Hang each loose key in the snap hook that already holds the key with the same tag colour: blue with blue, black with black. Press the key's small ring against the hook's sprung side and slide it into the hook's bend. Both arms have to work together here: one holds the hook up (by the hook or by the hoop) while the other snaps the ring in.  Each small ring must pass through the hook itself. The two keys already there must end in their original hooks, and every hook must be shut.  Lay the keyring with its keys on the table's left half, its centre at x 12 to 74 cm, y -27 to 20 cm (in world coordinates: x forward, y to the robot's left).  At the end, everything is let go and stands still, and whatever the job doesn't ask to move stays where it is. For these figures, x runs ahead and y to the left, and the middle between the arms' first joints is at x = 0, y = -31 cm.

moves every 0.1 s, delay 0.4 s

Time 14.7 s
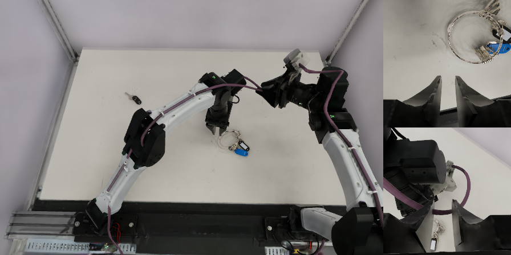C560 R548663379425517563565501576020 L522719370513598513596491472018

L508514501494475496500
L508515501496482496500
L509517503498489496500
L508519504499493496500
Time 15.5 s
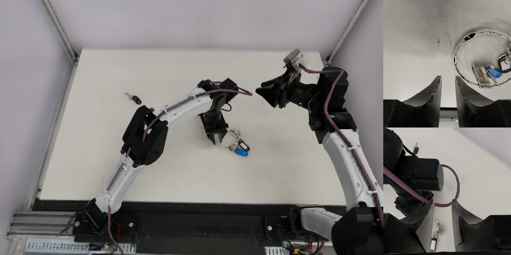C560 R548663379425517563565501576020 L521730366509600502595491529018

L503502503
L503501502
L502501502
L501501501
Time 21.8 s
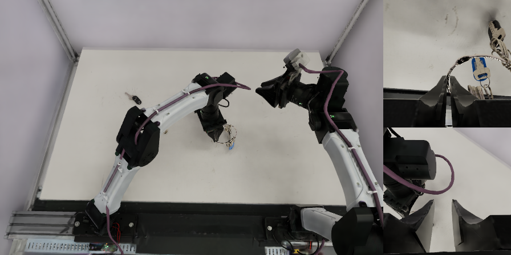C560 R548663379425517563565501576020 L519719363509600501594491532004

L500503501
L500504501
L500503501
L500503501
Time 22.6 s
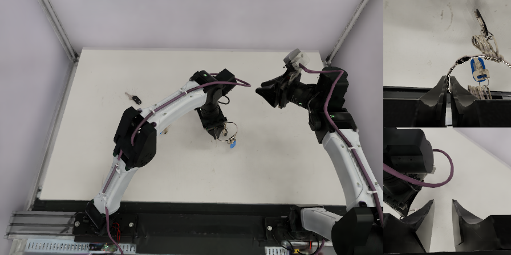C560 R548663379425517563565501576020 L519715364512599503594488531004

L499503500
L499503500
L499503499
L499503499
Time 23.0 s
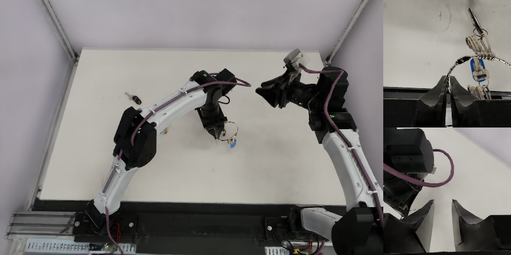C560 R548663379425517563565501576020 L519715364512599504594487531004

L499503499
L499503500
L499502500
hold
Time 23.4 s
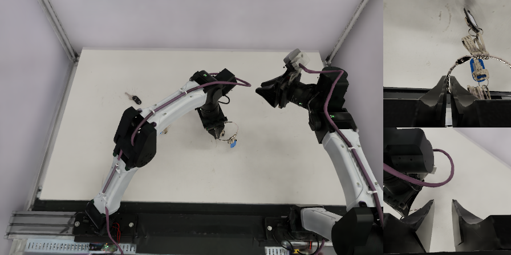C560 R548663379425517563565501576020 L520715364512599504594487531004

hold
hold
hold
hold
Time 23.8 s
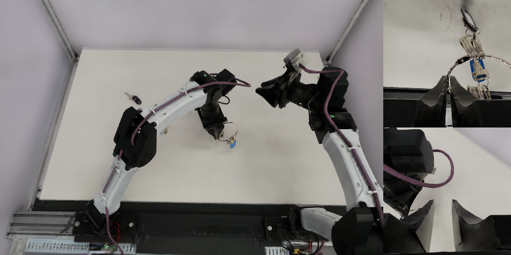C560 R548663379425517563565501576020 L519716364512599504594487531004

hold
L497500495502507501497
L494499491506515502497
L491497487509521502497
L492489485512526501497
L495481486514528499497
L498480487516530498497
L497483487515530499497
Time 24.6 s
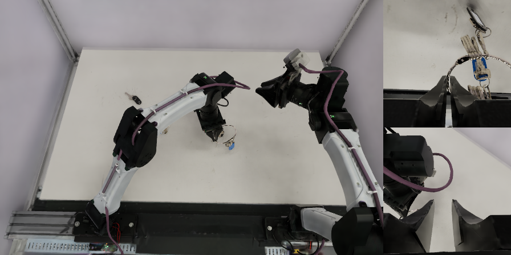C560 R548663379425517563565501576020 L518718363511599502595489528004

L496487488515529500497
L496488489515529500497
L496488489515529500497
L496487489515530499497
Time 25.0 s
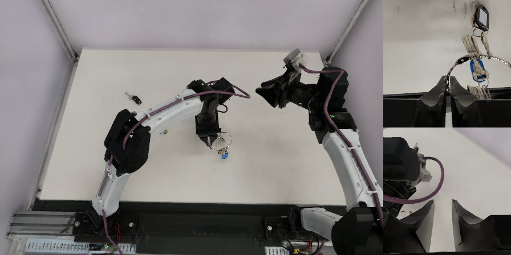C560 R548663379425517563565501576020 L513717358510599508599490501004

L497486490516530499497
L498486490516529499497
L499486490516529499497
L499487490515529499497
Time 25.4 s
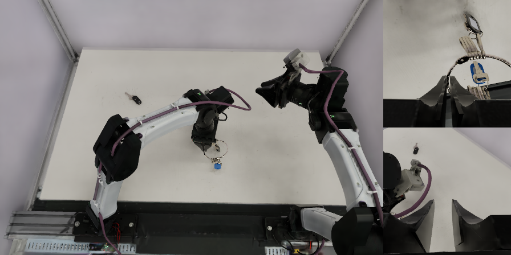C560 R548663379425517563565501576020 L510717354511599513597492478004

L498488491515529499497
L498488491515529500497
L498488491516529500497
L499488490516529499497
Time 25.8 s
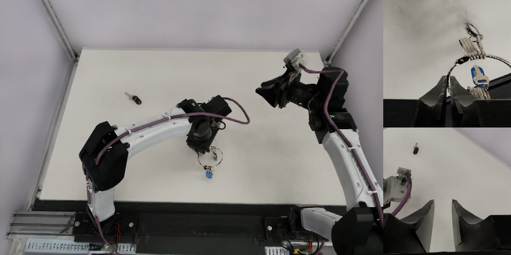C560 R548663379425517563565501576020 L506715348516597520586497449004

L499489490515529499497
L500488491515529499497
L501488491515529499497
L500489490515529499497
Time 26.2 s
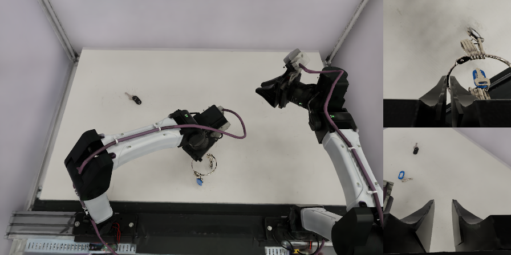C560 R548663379425517563565501576020 L502714344520595525569504428004

L500489489515529499497
L501491493514527499497
L503493496513525499497
L506500503511519499497
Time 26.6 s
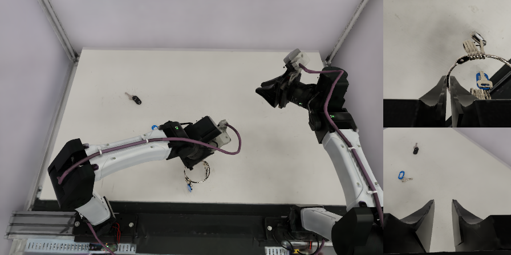C560 R548663379425517563565501576020 L500713341526593527551511414004

L509506508509515498497
L512511515507510498497
L514514520505507497497
L515517525504504496497
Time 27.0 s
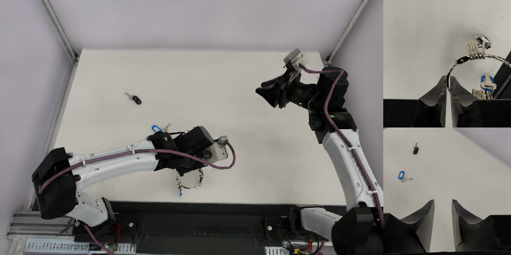C560 R548663379425517563565501576020 L497712337532590529527520406004

L514522527502502497497
L514524527502502498497
L516522528501503498497
L519520531502503497497
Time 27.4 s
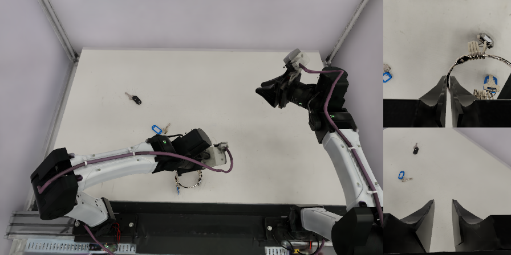C560 R548663379425517563565501576020 L497715339534589530516526405004

L521517532502503496497
L527512533502503495497
L535507535503503494497
L541503535504503494496
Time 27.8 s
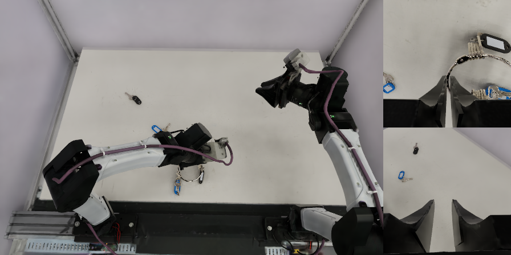C560 R548663379425517563565501576020 L498724348533589530516526405004

L539507532503502495496
L529504521502502497496
L526502520502502497496
L526498520502501496496
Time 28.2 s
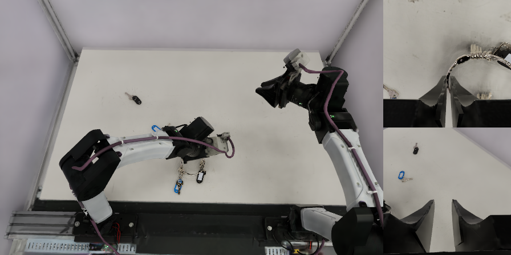C560 R548663379425517563565501576020 L502730356534589530516526405005

L525496519502501495496
L523498518502501496496
L521499515502501496496
L522498516502501496496
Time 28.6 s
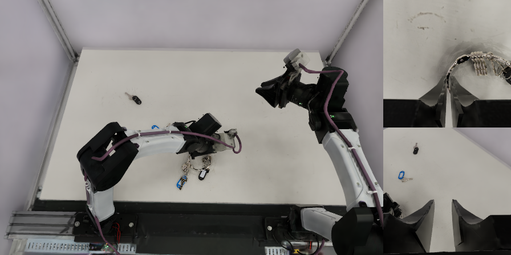C560 R548663379425517563565501576020 L507734361534589530515526405004

L519497513502501496496
L519497513502501496496
L519496513502501496496
L520497515502501496496
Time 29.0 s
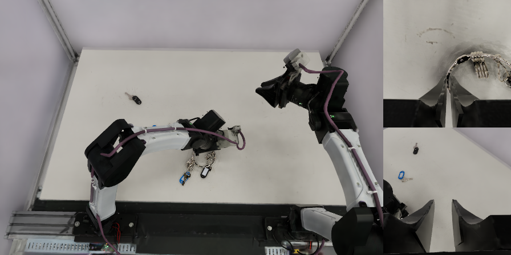C560 R548663379425517563565501576020 L511735364534589530515526405004

L520498515502501497496
L518498513502501497496
L516497511502501497496
L512497508502501497497
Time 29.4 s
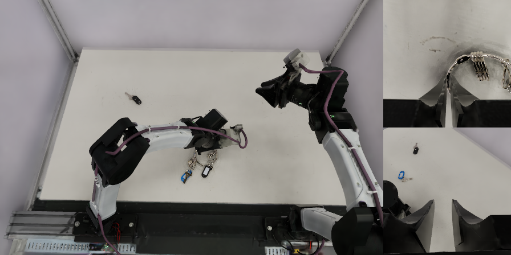C560 R548663379425517563565501576020 L513736366534589530515526405004

L511497507502501497497
L511497507502501497496
L511497507501501497496
L509497506
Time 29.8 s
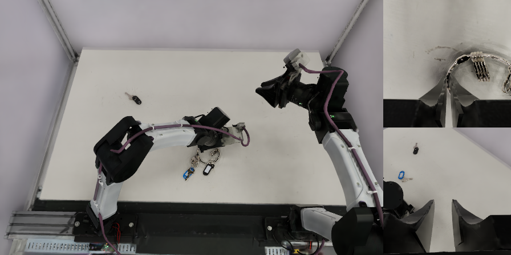C560 R548663379425517563565501576020 L515736368535589530515526405004

L505497503
L502498501
hold
hold
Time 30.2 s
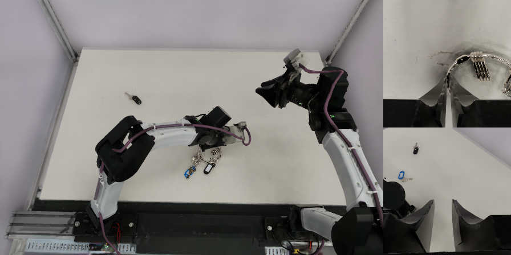C560 R548663379425517563565501576020 L517736369536588531515527405004

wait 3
L500497500501500500535
L500495500501500500535
L499492500501500500530
L499490499
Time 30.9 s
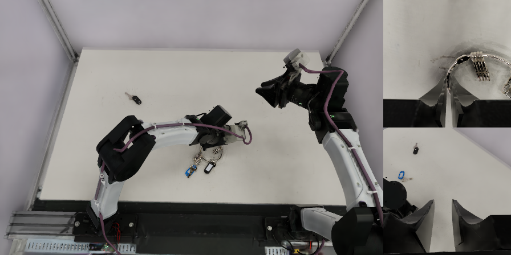C560 R548663379425517563565501576020 L517736370537588530515527405004

L497487497
L496484497
L494481495
L492477493
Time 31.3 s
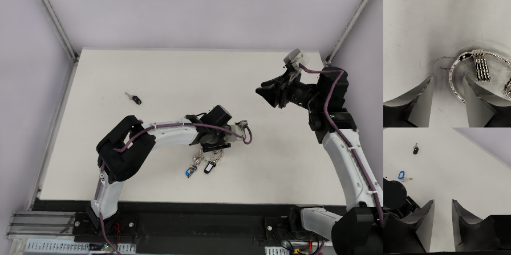C560 R548663379425517563565501576020 L518736370538587531515527405038

L491472492
L490470491
L483471492499502501500
L477473494497504502500
L463477500495510503500
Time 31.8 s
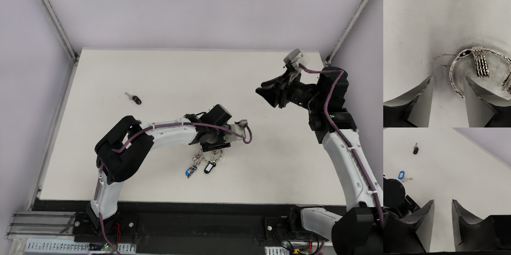C560 R548663379425517563565501576020 L517733369538587531515527405038

L451480505493516504500
L439484509490523505500
L433487509488529505500
L432489507486534505500
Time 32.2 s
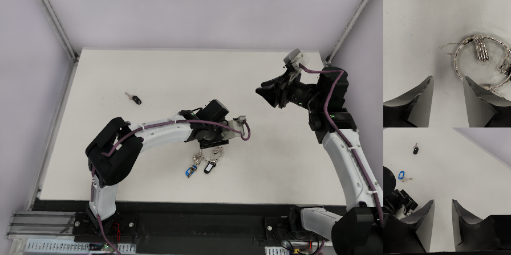C560 R548663379425517563565501576020 L514726369539587530514527405038

L434488504486537504500
L436491500484539504500
L435500495481540505500
L439510489479538506500
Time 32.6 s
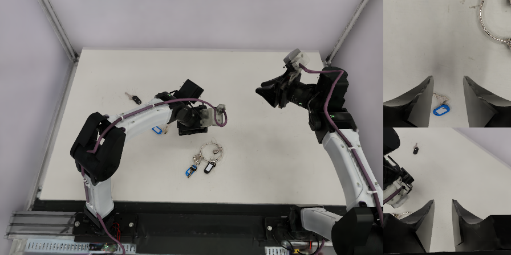C560 R548663379425517563565501576020 L496721379541589519499521402038

L443514483478536505500
L459522476480529504500
L473528472482523502500
L487523469485516501500
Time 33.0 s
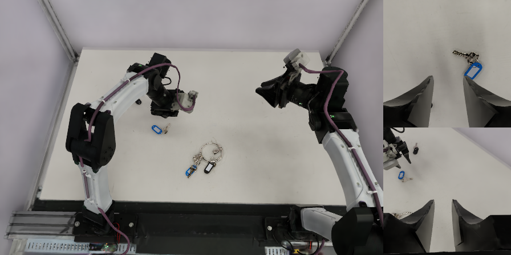C560 R548663379425517563565501576020 L476715391541591503471516406038

L496514472488510500500
L498507474489506500500
L498506475490503501500
L498506475489502501500
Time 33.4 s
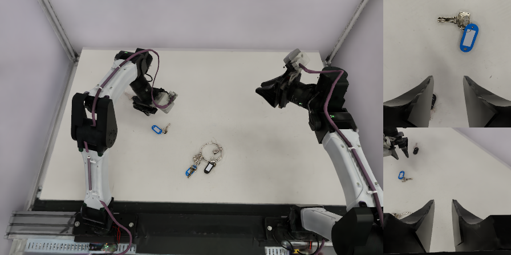C560 R548663379425517563565501576020 L463721393536592485449506414038

L498506475489501501500
L498506476489501501500
L498506479491500501500
L499505485493500501500
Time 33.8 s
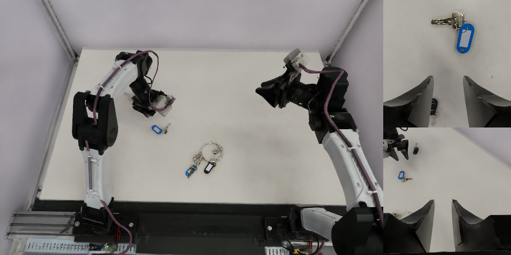C560 R548663379425517563565501576020 L463722393535592482444506418038

L500503491496500500500
L501500497
hold
hold
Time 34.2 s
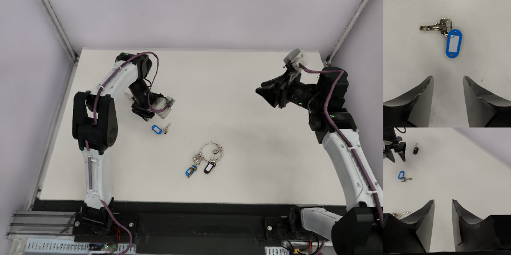C560 R548663379425517563565501576020 L462723388534591476443500418038

hold
hold
hold
hold
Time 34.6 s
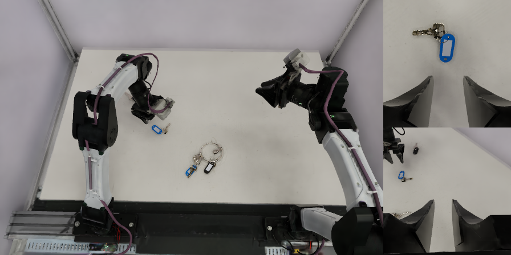C560 R548663379425517563565501576020 L462723386534590473443497418038

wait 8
L505509499
L509518497
L509517497
L511516499
L511513502
L509513501
L507512501
L506511502
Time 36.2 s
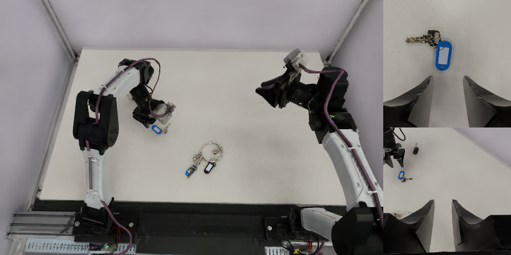C560 R548663379425517563565501576020 L463728384534590472442496419038

L505509501
L504509501
L503510501
L503510501
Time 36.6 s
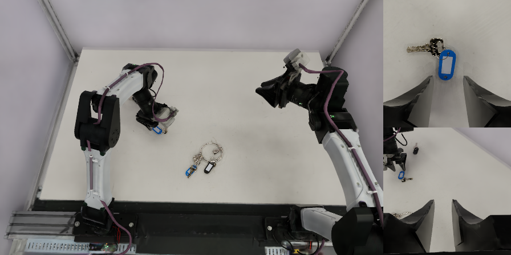C560 R548663379425517563565501576020 L465732384534590473441497419038

L502511501
L502508501
L502505501
L502503501
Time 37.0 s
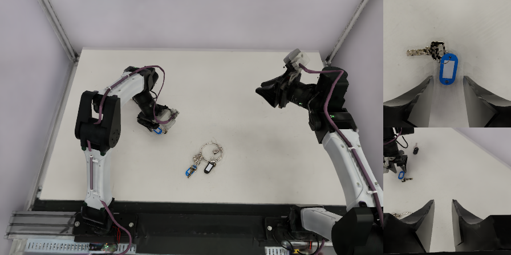C560 R548663379425517563565501576020 L466735384534590474441498419038

L502502500
L502502500
L501501499
hold
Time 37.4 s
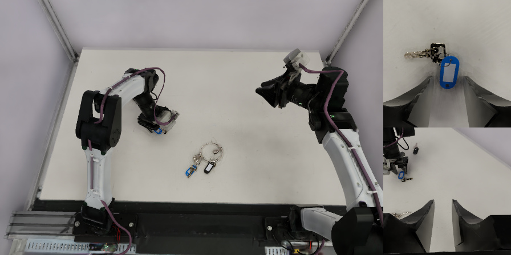C560 R548663379425517563565501576020 L466737384534590474442499419038

hold
hold
L500501500
L500502500
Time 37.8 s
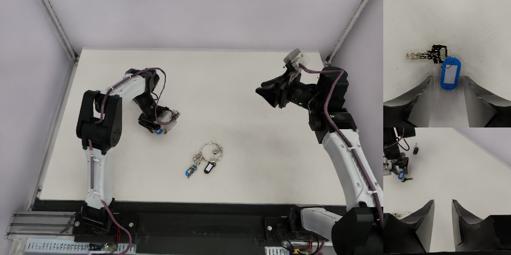C560 R548663379425517563565501576020 L466737384534590474443498418038

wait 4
L500501500500501500478
L500501500500501500478
L499501499499501501483
L499501498499501501494
L499501498499501501494
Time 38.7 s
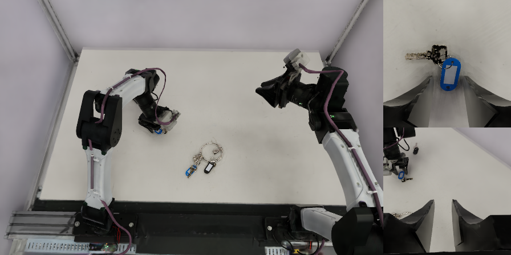C560 R548663379425517563565501576020 L466737384534590474443498418038

L499501498499501501494
L499501498499501501504
L499501498
L499501498
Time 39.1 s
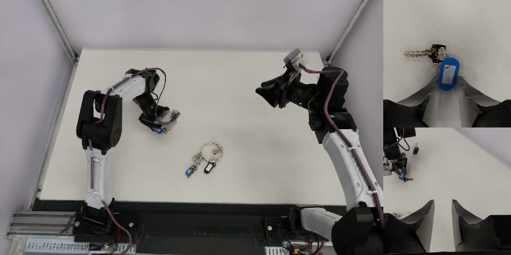C560 R548663379425517563565501576020 L466737385535590475443499418023

L499501498
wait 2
L499501498
L499501498
L499493499
L499486499
L499477499
L499469501
L500460505503500500500
L500453507504500499500
L501449506504499498500
L503446504504497497500
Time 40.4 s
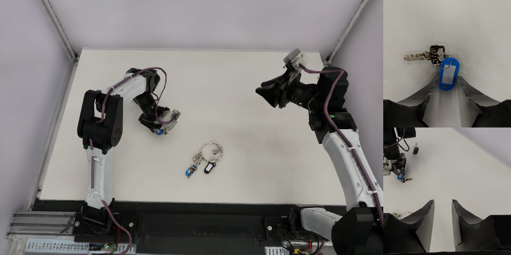C560 R548663379425517563565501576020 L466736383534589470443494418023

L508447499503492493500
L513448496501488489500
L519447494500482485500
L524446494500478482500
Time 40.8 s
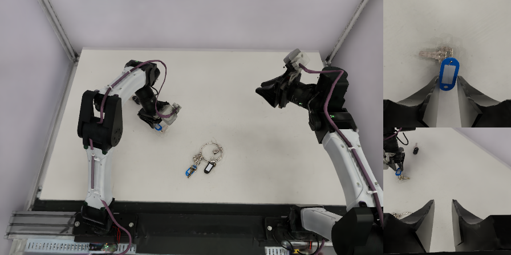C560 R548663379425517563565501576020 L467728384533589469443493418023

L527447494499476480500
L528450493498475479500
R489510498501495502500 L527455494498475479500
R477520496501489503500 L526459497499476480500
